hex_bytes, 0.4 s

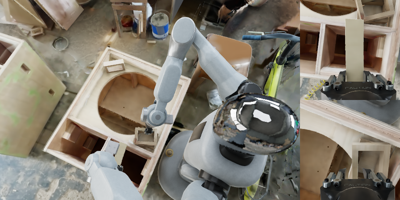R -21 1103 253, -16 99 1, -5 1 -100, 42. L -162 990 37, 0 100 0, 96 0 -27, 39. Camera 1875, 0 93 36, 100 0 0

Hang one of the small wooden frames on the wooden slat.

808803854800800800965800800800800800800FFF
